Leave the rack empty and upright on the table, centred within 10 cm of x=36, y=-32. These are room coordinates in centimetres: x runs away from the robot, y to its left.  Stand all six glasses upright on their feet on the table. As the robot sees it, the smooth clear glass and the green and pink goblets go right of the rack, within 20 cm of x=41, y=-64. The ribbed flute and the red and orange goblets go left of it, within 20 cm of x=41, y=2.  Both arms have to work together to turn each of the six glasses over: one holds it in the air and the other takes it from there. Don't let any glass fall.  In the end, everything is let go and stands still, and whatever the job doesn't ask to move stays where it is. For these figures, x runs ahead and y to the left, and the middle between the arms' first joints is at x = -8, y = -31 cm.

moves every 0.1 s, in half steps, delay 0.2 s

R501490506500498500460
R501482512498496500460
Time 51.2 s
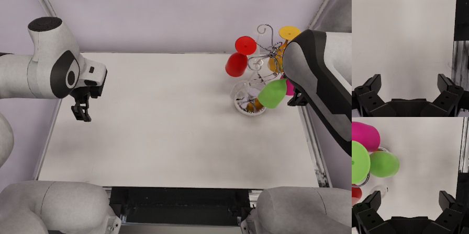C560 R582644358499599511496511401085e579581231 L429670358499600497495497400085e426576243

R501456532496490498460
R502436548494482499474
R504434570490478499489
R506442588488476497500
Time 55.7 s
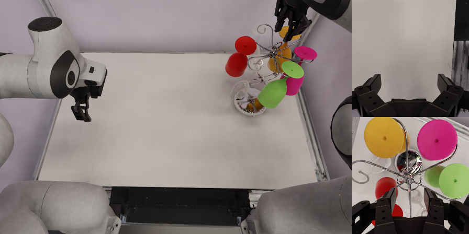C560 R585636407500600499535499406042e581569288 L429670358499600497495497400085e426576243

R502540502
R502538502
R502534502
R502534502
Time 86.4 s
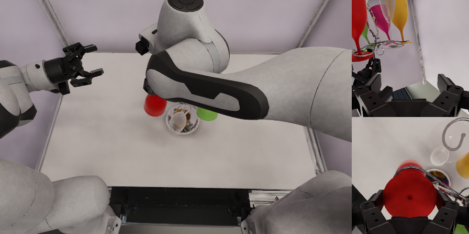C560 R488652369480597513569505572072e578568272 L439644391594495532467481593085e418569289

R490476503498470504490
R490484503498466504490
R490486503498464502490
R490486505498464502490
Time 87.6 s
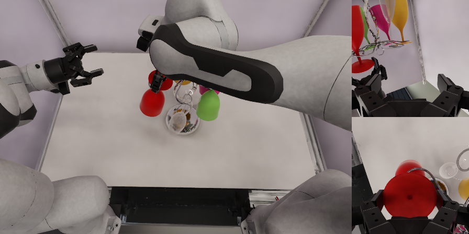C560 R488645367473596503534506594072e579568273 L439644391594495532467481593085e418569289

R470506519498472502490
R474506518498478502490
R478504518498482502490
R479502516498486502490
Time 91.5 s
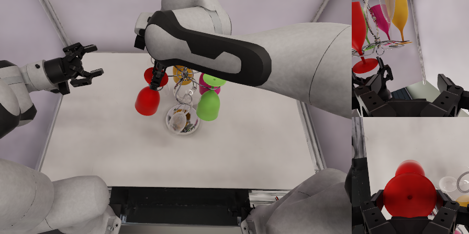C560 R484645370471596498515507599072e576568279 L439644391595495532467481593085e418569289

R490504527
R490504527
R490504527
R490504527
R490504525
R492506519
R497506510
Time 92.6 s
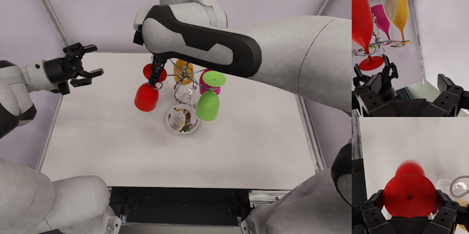C560 R483646375471596498515507599072e574569283 L439644391595495532467481593085e418569289

R501496488
R501496488
R503496490
R503496492
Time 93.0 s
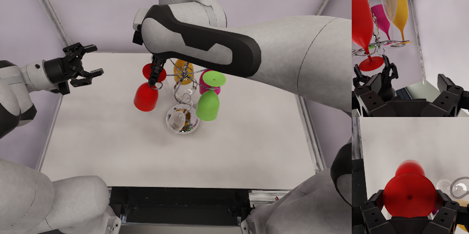C560 R482646375471596497514507599072e574569283 L439644391595495532467481593085e418569289

R505496493
R506498495
R506500497
R504502498
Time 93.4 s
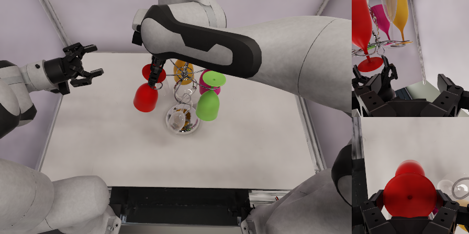C560 R482645374471596497514507599072e574569282 L439644391595495532467481593085e418569289

R504504498
R504504498
R504504500
hold
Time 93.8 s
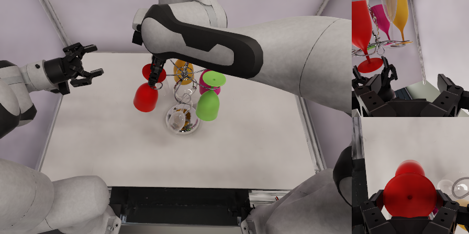C560 R483645374471596497514507599072e574569282 L439644391595495532467481593085e418569289

hold
hold
hold
R496500504
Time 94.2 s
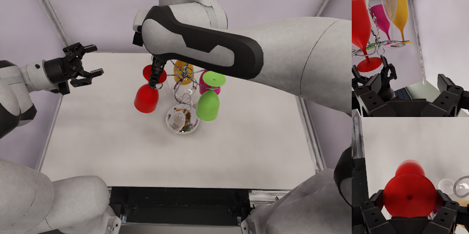C560 R483646374472596497514507599072e574569282 L439644391595495532467481593085e418569289

R491500507
R493500511
R493500517
R493500517
R493500517
R493500515
R493500515
R493500513
R493500513
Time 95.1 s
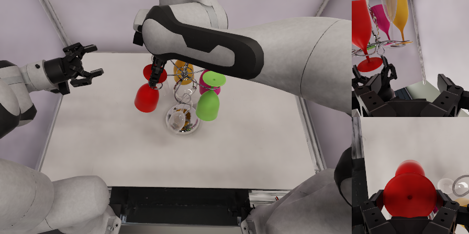C560 R483645374472596498515507599072e574569282 L439644391595495532467481593085e418569289

R493502511
R493504509
R495506507
R496504502
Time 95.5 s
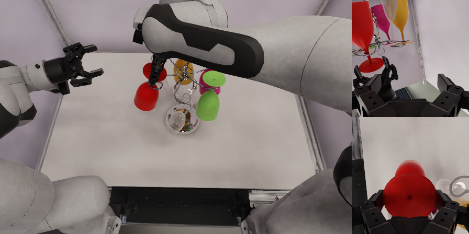C560 R483645375471596498515506599072e574569282 L439644391595495532467481593085e418569289

hold
hold
R502496498
R502496498
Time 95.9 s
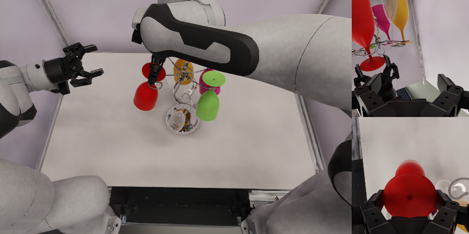C560 R482646376472596498515507599072e573569284 L439644391595495532467481593085e418569289

R502496498
R502496498
R502496496
R502498496
R502498496
R502498496
R502498496
R502498496
R502498496
R502498496
R502498496
R508498499
R512496503
R522496504
R533494505
R543496504
R545500504
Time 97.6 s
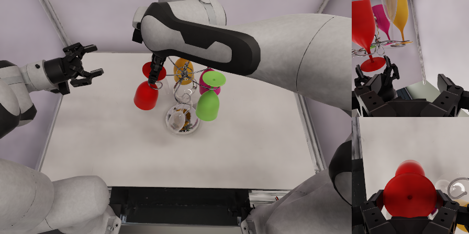C560 R483645376472596498514506599072e573569283 L439644391595495532467481593085e418569289

R538504501
R534508497
R532510495
R530510495
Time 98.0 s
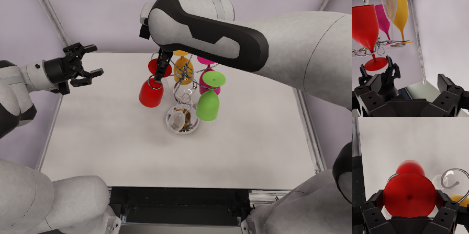C560 R487644378472596498514506599072e575569282 L439644391595495532467481593085e418569289

R530508495
R530508495
R532508495
R528508493
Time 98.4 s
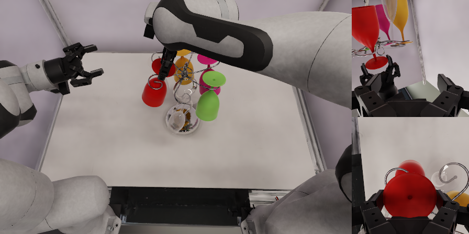C560 R490644379472596498514506599072e575568282 L439644391595495532467481593085e418569289

R521508492
R515508493
R513510493
R511510493
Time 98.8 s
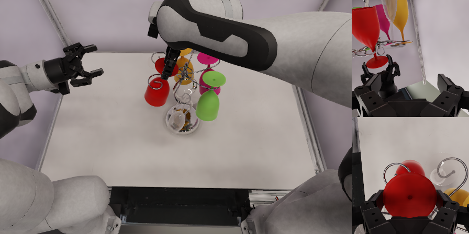C560 R492644379472596498514506599072e576568281 L439644391595495532467481593085e418569289

R511508493
R508504495
hold
hold
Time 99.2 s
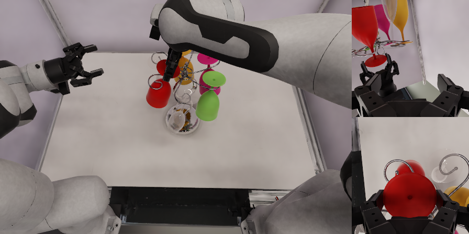C560 R494645378472596497514507599072e577568280 L439644391595495532467481593085e418569289

R496500502
R494500505
R494502505
R494502503
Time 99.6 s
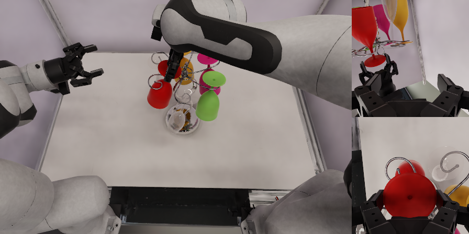C560 R494645377472596497514507599072e577568279 L439644391595495532467481593085e418569289

R496502502
R496502502
R496502500
R496502500
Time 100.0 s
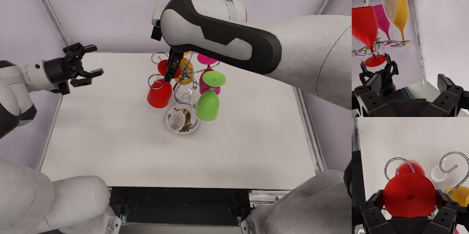C560 R494645378472596498514506599072e577568279 L439644391595495532467481593085e418569289

R496502500
R496500500
R496500500
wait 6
R499500494 L500500500500500500462
R503500484 L500500500500500500462
R505500471 L500500500500500500464
R510500457 L500500500500500500480
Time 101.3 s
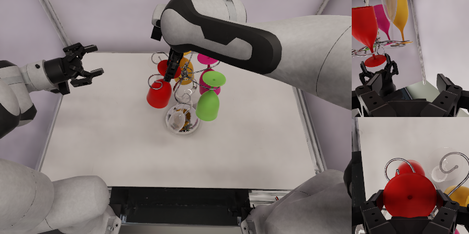C560 R494645378472596498515507599072e577568279 L439644391595495532467481593075e418569289

R513498445 L500500500500500500495
R514494434
R509492427
R503490421
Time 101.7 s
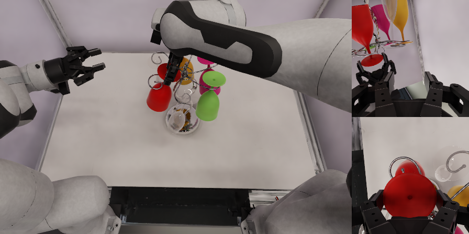C560 R494646374472596496513508599072e578568278 L439644391595495532467481593047e418569289

R481492427
R462492433
R441494443500506500490
R425496451
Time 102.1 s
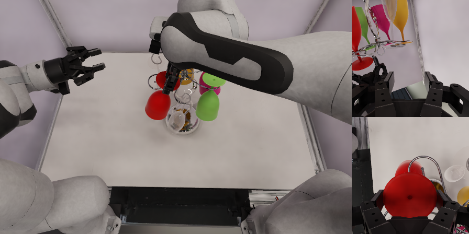C560 R492645366472596496512507599072e581568273 L439644391595495532467481593047e418569289

R445496465
R440494498500506502490
R434490528502506504490
R428486545501506506490
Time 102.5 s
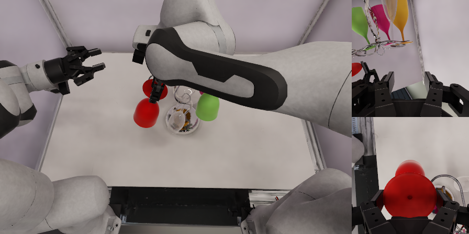C560 R483645358471596497512507599072e580568272 L439644391595495532467481593047e418569289

R421484561501506506490
R420484572501506506490
R421482580501506506490
R436486564498506504490
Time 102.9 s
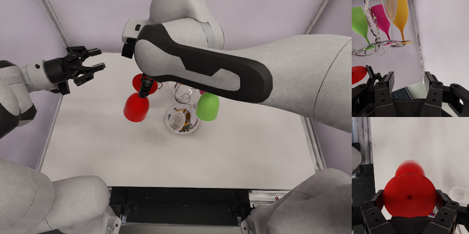C560 R475643363468595500513505599072e576568276 L439644391595495532467481593047e418569289

R442486568498506504490
R447482575500506504490
R448478587501506506490
R459480574500506504490
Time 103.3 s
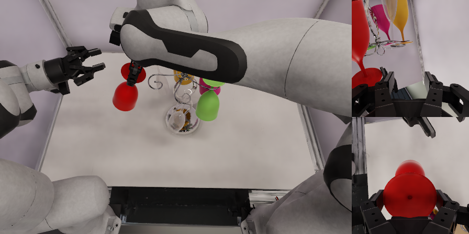C560 R466641372465594501513504599072e570569285 L439644391595495532467481593047e418569289

R461482580500506504490
R460484584501504506490
R461482582501504506490
R465484576 L511498505
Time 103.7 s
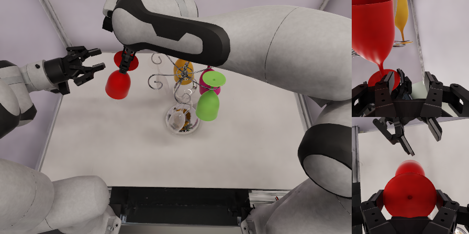C560 R461639383462592503515503599072e565571292 L439644391595495532467481593047e418569289

R470486565 L523496508
R480488544 L541492514
R488490525 L554490519
R495492512 L548488520
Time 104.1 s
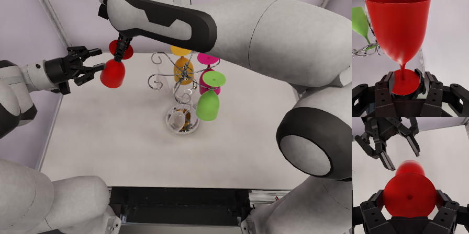C560 R456637392459591505516502599072e560574299 L440644391595495532468481593047e418569289

R501492506 L546486516
R502492504 L537484515
R503494506 L533482513
R503496506 L529480511
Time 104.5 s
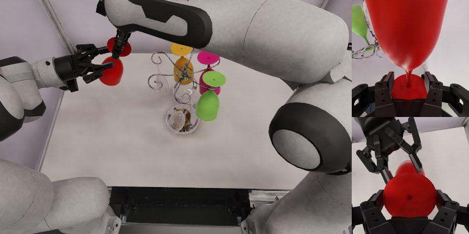C560 R455637394459591504516503599072e559575301 L447644393595495530470481593047e419569289

R501500506 L523480508
R500504504 L521480506
R500504502 L521480506
L525478506
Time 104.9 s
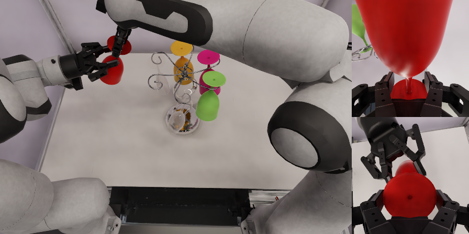C560 R455636395460591503516504599072e558576302 L451643395595495530470481593047e420569290

L527478506
L522480504
L516480501
L510482499498494498500
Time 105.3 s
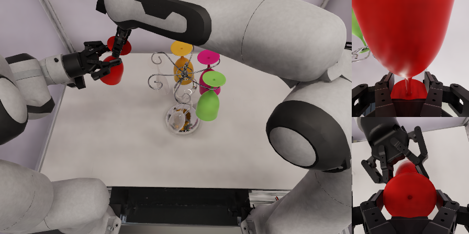C560 R455637395460591503516504599072e558576302 L453643396595495530470480593047e420569290

L506482499498494498500
L506482499498494498500
L506482501498494498500
L506482499
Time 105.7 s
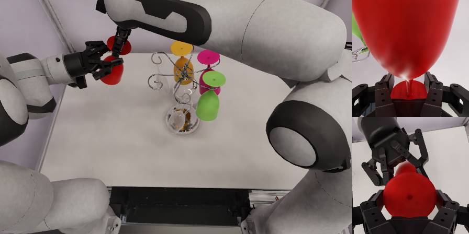C560 R455636395460591503516504599072e558576302 L454643396595495530470480593047e421569289

L506486497
L504492498
hold
hold
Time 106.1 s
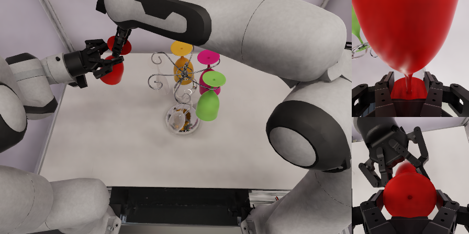C560 R455636395460592503516503599072e558576302 L455641396595495532467481593047e421569286

L498504504
L498504504
L498504504
L498504504
L498504504
L498504504
L498504504
L498504504
L498504504
L498504504
L498502504
hold
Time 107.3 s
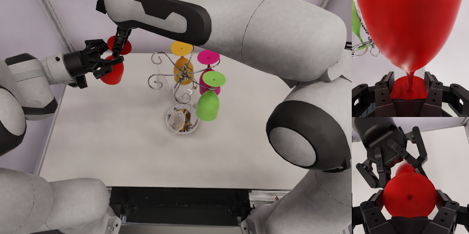C560 R455636395460592503516503599072e558576302 L455640395594495533467482593047e421569285

hold
L500498502
L500498502
hold
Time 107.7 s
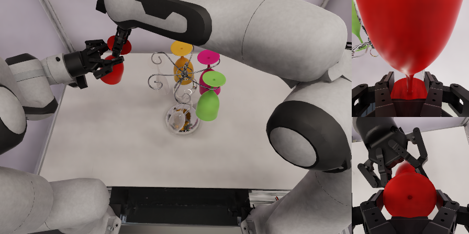C560 R455636395460592503516503599072e558576302 L455641396594495533467482593047e421569286

hold
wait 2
L502498498502502500460
L500498498502500500460
L500500498502500500460
